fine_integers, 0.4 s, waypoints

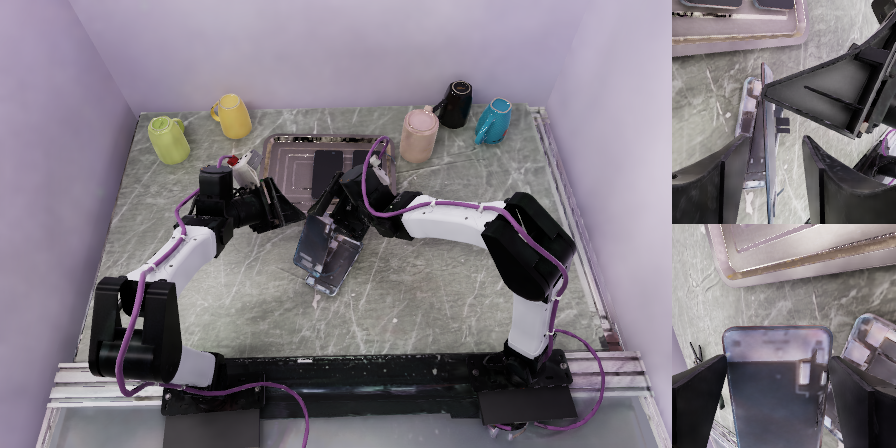R 344 59 90, 58 45 -68, -24 -70 -68, 77. L 324 128 140, 50 -71 -49, -24 -66 71, 41. Camera -187 61 965, 51 -2 -86, -7 -100 -2
34369,5863,8954,-23331,5929,-6472,7690,32394,12824,14016,21685,-10,7308,4091

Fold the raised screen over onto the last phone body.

34850,5905,9612,-22932,5708,-6734,3642,31372,11752,11721,21991,270,7062,3990
